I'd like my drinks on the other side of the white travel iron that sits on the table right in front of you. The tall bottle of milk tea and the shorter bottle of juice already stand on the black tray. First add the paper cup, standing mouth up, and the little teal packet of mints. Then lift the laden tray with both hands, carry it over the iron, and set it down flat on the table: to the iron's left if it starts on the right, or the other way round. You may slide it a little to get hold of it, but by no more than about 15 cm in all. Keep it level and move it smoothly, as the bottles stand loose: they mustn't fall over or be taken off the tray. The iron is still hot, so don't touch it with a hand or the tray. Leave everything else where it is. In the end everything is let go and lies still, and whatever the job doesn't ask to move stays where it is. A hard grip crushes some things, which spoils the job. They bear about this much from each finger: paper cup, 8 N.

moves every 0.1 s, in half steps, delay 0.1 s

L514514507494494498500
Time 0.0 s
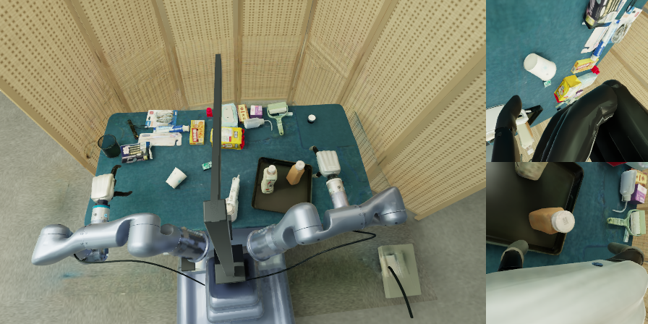C562 R579761389470585543486451586103e610691312 L377763369544563564463448577103e370694292

L527526514488490495500
L545538521484486491495
L549544523482482491495
L547540521483484489500
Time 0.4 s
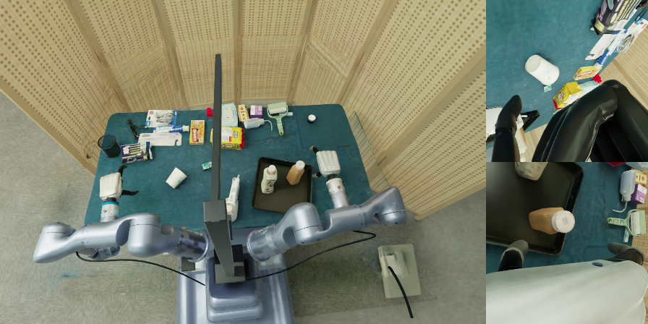C562 R579761389470585543486451586103e610691312 L383769372540568562455456578101e370696294

L543538522482484491500
L547544525482480491500
L551542523485482489500
L549542521483482489495
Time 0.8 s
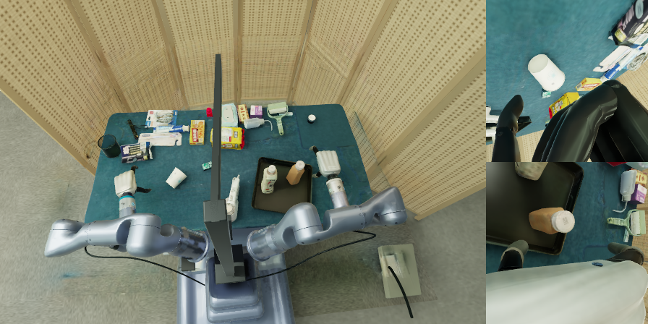C562 R579761389470585543486451586103e610691312 L392778376536574557444468576100e372704299

L549544525481480489495
L549540523485482489500
L549540521485482489500
L547542521482482491500
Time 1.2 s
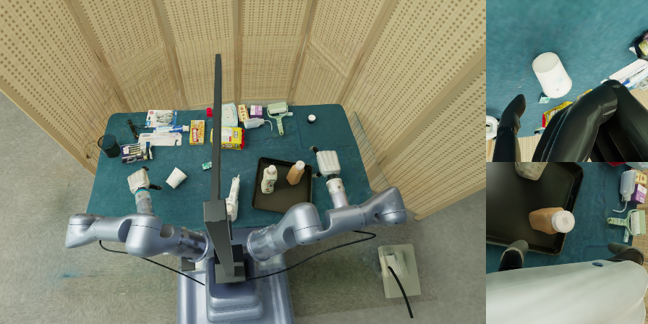C562 R579761389470585543486451586103e610691312 L402787380533579552433481572095e376715307

L545538521484484491500
L527524514490490495500
L521520511492492496500
L519520511492492496500
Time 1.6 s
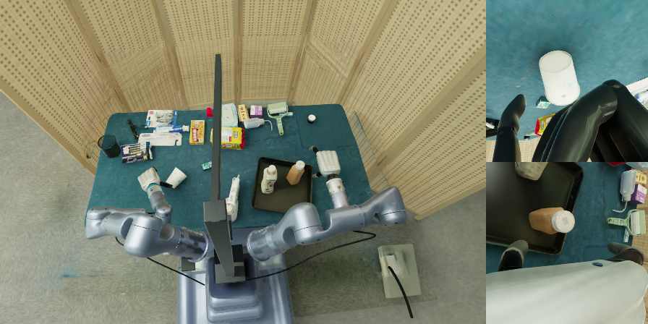C562 R579761389470585543486451586103e610691312 L409793384532582547426491566095e383724315

L522518509492492496500
L518514507492494498500
L514512507494494498500
L512510507496496498500
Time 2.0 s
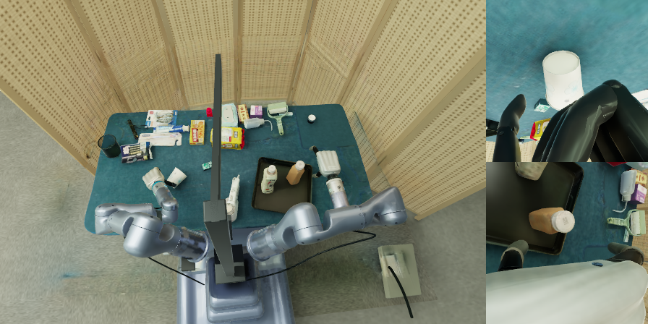C562 R579761389470585543486451586103e610691312 L413797385532584544422496563095e387727319

L508508504
L508508504496496500500
L510510505496496500500
L514508505496496498500
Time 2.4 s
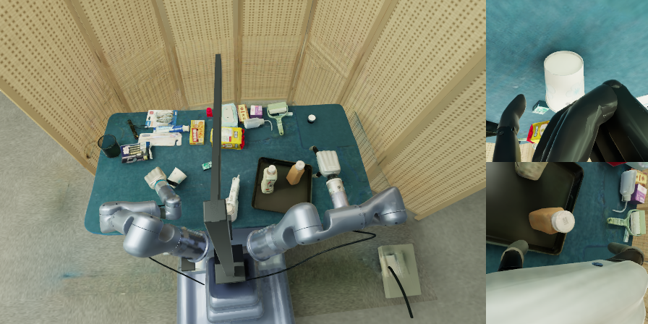C562 R579761389470585543486451586103e610691312 L414799386532585543421498561095e389729321

L506506502
hold
hold
hold
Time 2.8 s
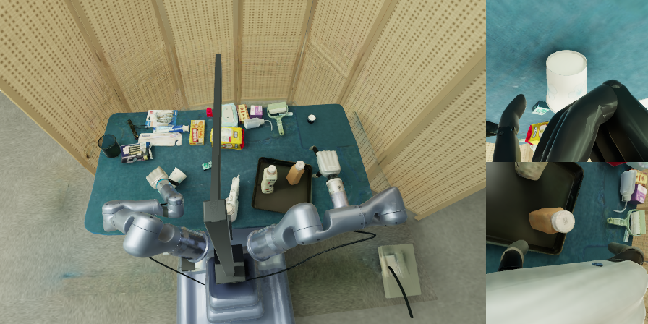C562 R579761389470585543486451586103e610691312 L415799387532585542420500560095e391730322

hold
L502514500
L502528500
L502540500
L500546498
L500540498500500500482
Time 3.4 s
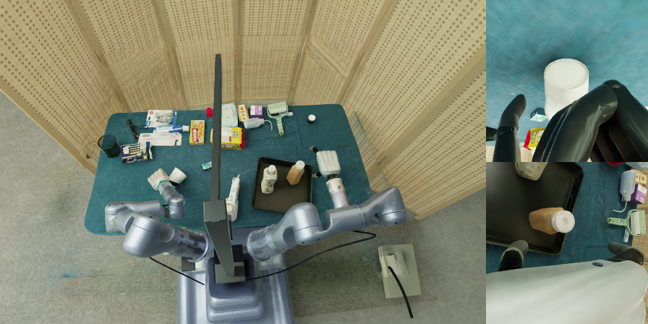C562 R579761389470585543486451586103e610691312 L415806387531585543420500560095e393732322

L500530498500500500482
L500514500500500500472
L500504498500500500479
L500500500500500500493
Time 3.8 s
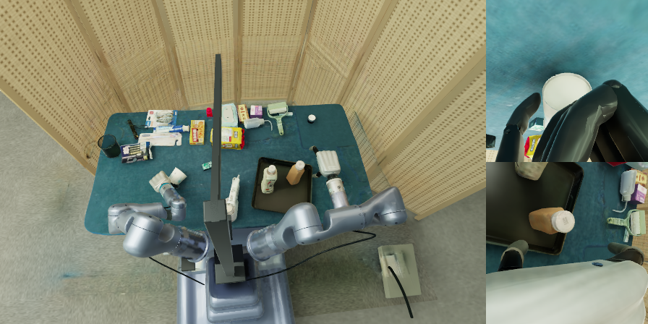C562 R579761389470585543486451586103e610691312 L415811387532585542420500560060e394734321

hold
hold
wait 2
L498494500
L498488500
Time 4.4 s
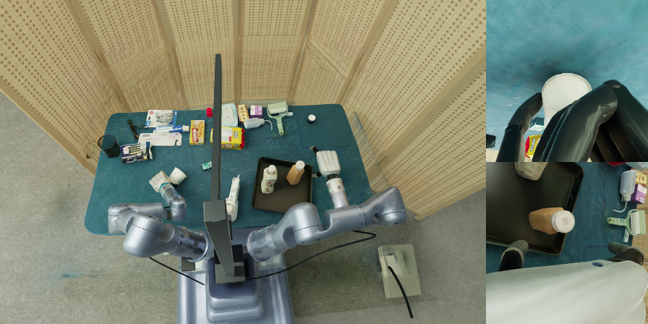C562 R579761389470585543486451586103e610691312 L416810387532585542420500560056e394733321

L498474500
L498464500
L498454502
L496446502
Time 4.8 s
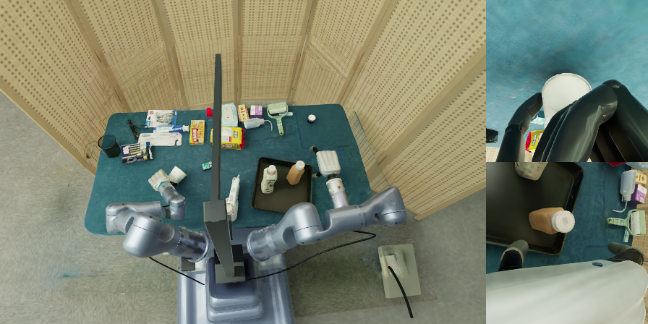C562 R579761389470585543486451586103e610691312 L416805386532585542420501560056e393732321

L496464502
L496488502
hold
hold
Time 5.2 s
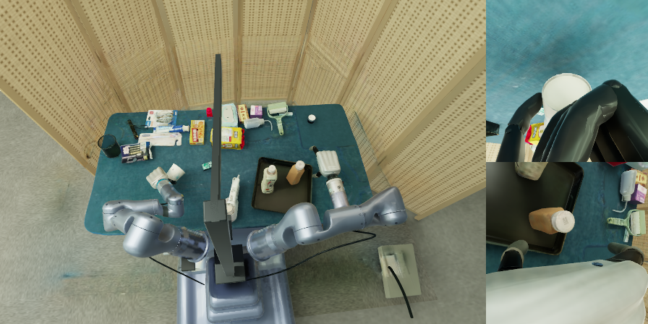C562 R579761389470585543486451586103e610691312 L415800387532585542420500559056e391730322

hold
L514494503502504498500
L528490506504508496500
R486498505496500500500 L550482509506512492500
R471496512494498498500 L563476512507516490500
R471494512 L550482509506512492500
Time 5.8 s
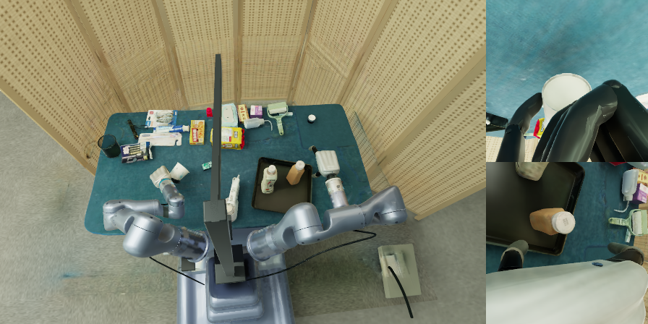C562 R578761390470586541486453587103e610690313 L422797388537583542423501564056e392729323

R463496516494498500500 L550482509506512492500
R451496521490498499500 L562480507507514490500
R437490524488496499500 L571476512509518488500
R434490526488496499500 L570476510509518488500
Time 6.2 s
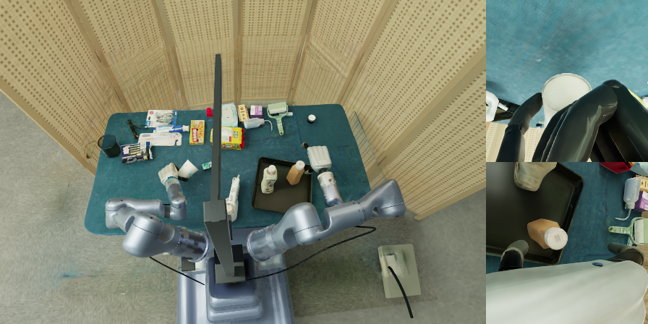C562 R569760393471589536484458589103e609687317 L433793389546578542430503571056e393730325

R430490528490496499500 L570474510507516488500
R430490528490496499500 L570474510507516488500
R453492515492498502500 L544484508504510492500
R453492515494498502500 L544484506506510492500
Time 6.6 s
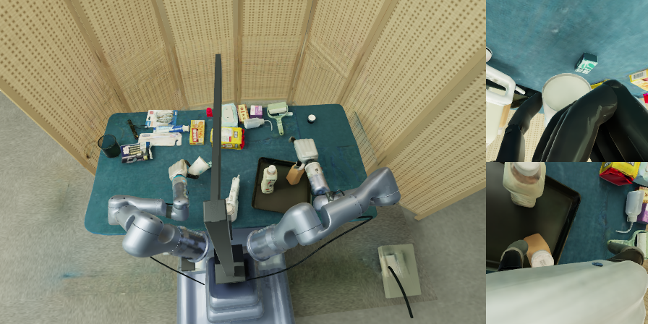C562 R557759399472591529481465592103e605685326 L446789391556572540439504579056e395730328

R445494523492498500500 L558480509507514490500
R424490526492496502500 L572476510507518488500
R453494515494498502500 L544484506504510492500
R453494513492498500500 L546484507506510492500
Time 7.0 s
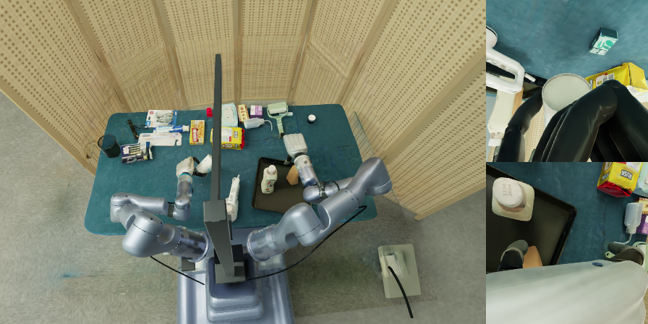C562 R546757403472593524479470593103e601684334 L457785393564567537446504584056e397729330

R443496517488498497500 L558478509507514490500
R421488522488494499500 L572474510509518490500
R451494511492496500500 L542484508506510494500
R452498503488496499500 L544486506504510492500
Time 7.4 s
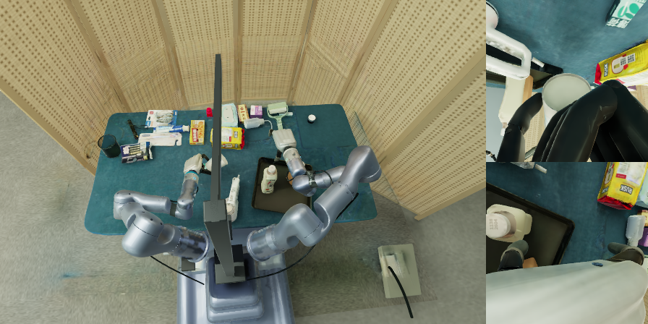C562 R535756406474595517477477595103e593681343 L467781394571562534454503589056e399729332

R442504497482498495500 L556480509507512490500
R426496498482494497500 L568476510507516488500
R452498497488496499500 L542484506504510494500
R462498498490498497500 L534486506504508496500
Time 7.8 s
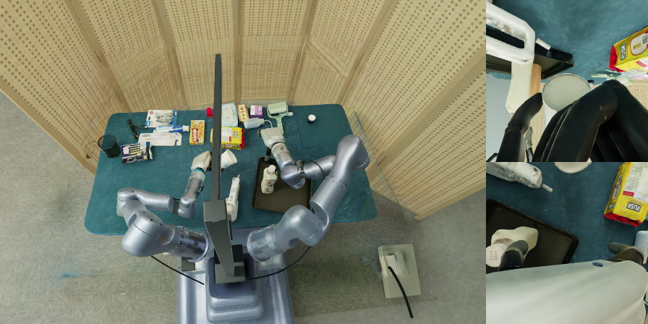C562 R524757406476597505474488596103e585676349 L478778396577556530462503593056e401729334

R464500496490500497500 L536488506504508494500
R458498496492498500500 L536486506504508492500
R468502494494498500500 L528490506504508494500
R474500497494498500500 L524490505504506496500
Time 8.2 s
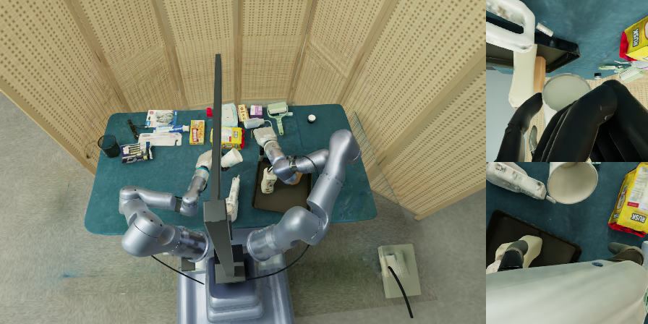C562 R517757405477597499473495596103e578673353 L484775397581552527467502594056e403729336

R480500497 L518492503
R482498499496500500500 L516492503502504498500
R484500497 L514494503e503492512
R484500499498498500500 L512496505502504498500
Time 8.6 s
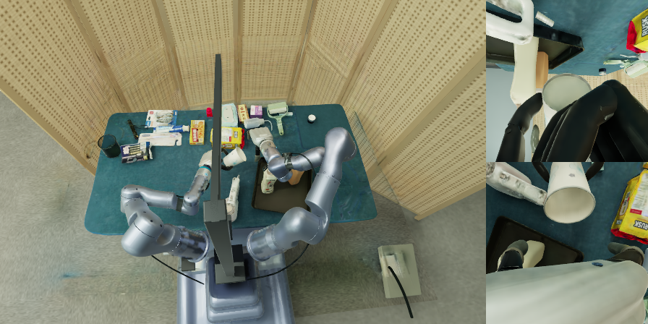C562 R513757404478597495473498596103e575672354 L488774398583550525470500596056e404729337

R486502497498498498500 L512498503
R486500497496500500500 L510496503502502498500
R490500499 L508496500
R496498502
